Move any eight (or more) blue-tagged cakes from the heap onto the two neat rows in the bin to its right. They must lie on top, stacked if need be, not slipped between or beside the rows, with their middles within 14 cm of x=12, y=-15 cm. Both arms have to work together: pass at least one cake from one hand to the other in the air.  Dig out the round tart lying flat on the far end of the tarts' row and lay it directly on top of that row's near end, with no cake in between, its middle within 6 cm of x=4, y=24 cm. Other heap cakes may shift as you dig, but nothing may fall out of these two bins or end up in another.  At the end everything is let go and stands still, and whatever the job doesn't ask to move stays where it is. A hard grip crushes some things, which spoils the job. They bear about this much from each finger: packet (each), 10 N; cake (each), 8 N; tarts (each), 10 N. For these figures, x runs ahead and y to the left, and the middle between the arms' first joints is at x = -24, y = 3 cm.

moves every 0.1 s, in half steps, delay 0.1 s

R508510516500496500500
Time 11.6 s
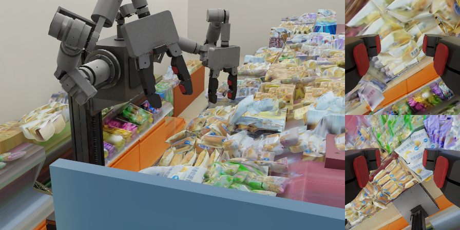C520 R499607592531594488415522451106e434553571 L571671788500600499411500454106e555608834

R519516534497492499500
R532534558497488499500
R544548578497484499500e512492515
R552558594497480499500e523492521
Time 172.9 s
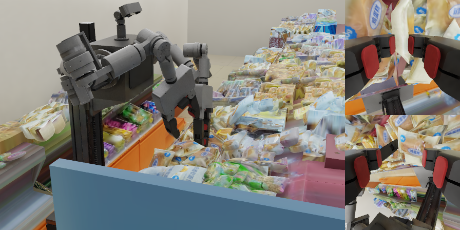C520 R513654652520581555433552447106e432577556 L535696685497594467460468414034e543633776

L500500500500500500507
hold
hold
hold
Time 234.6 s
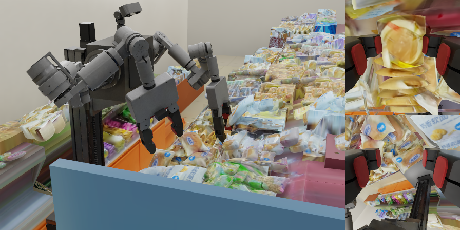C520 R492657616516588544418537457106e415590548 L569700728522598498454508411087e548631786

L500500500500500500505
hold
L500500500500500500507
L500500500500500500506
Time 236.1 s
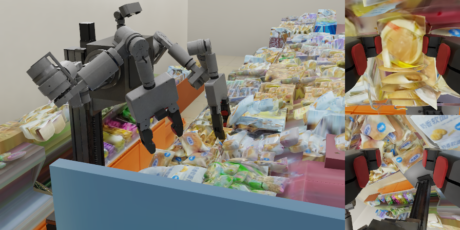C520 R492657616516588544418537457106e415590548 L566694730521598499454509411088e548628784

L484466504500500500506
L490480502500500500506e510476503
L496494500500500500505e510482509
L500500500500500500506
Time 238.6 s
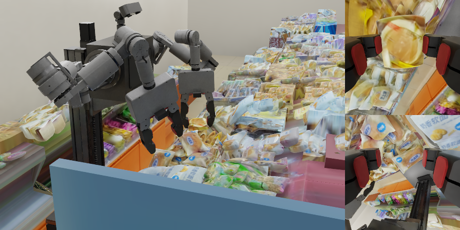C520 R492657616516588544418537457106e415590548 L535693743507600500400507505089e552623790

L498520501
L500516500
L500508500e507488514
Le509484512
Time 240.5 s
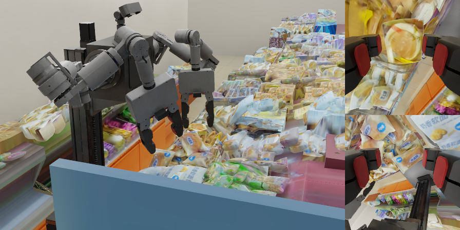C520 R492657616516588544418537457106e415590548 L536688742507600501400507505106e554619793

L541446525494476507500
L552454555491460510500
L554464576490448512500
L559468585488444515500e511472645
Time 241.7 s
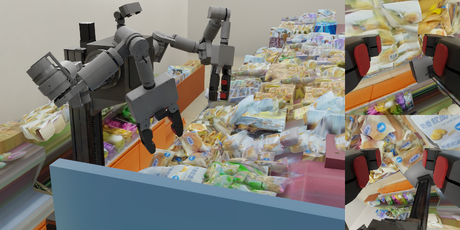C520 R492657616516588544418537457106e415590548 L566667782492597477441476423106e549608848

L501498504
L500500500
hold
hold
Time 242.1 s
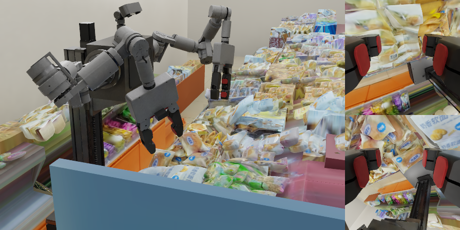C520 R492657616516588544418537457106e415590548 L566667783492597476443476422106e549608849

hold
hold
hold
hold
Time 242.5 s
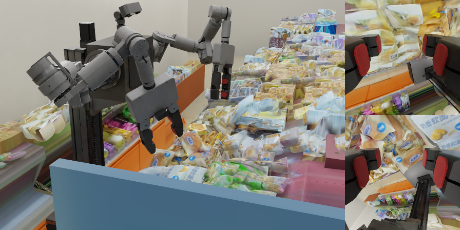C520 R492657616516588544418537457106e415590548 L566667783492597476443476422106e549608849

hold
hold
hold
hold
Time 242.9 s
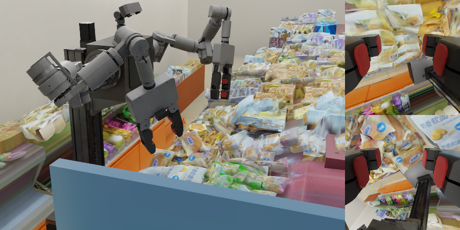C520 R492657616516588544418537457106e415590548 L566667783492597476443476422106e549608849

hold
hold
hold
hold
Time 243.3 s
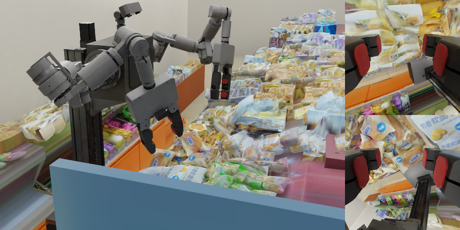C520 R492657616516588544418537457106e415590548 L566667783492597476443476422106e549608849

done
